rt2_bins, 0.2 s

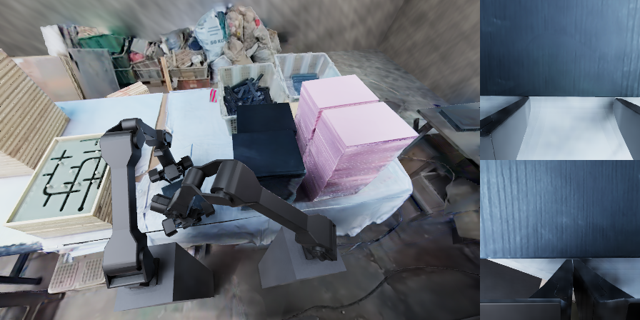R 186 147 19, 16 6 -98, 34 -94 -1, 0. L 398 222 13, -16 -6 -99, -35 94 -1, 59. Camera -80 -8 766, 58 -9 -81, -14 -99 0

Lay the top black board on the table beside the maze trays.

0 124 127 125 128 128 128 255 132 129 131 128 128 128 77
